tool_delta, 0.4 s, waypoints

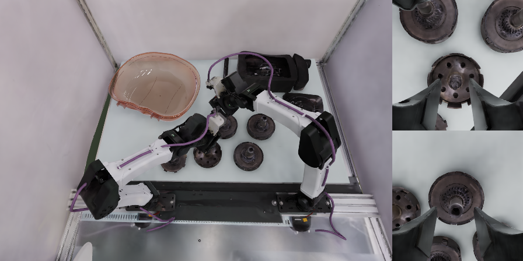R 68 816 514, -44 81 39, 67 0 74, 54. L 8 817 377, 55 70 45, 64 -1 -77, 39. Camera 950, -5 88 46, 100 6 0

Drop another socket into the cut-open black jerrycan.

R500500500500499500501 L487499507503497499499
